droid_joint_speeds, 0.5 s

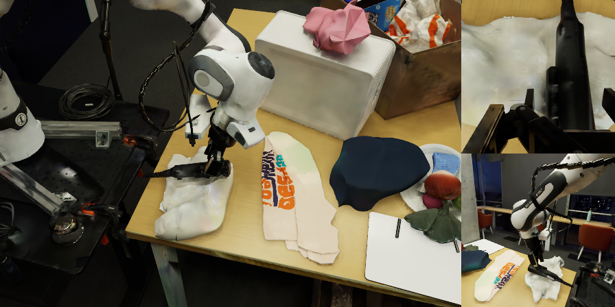R joints 41 44 -38 -102 24 114 -23, 546 65 96, -36 -9 -93, -25 97 1, 75. Camera 798 -571 866, -19 66 -73, 96 28 0

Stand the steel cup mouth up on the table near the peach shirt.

[-0.21, -0.02, -0.05, 0.05, 0.02, -0.37, 0.00, 0.06]
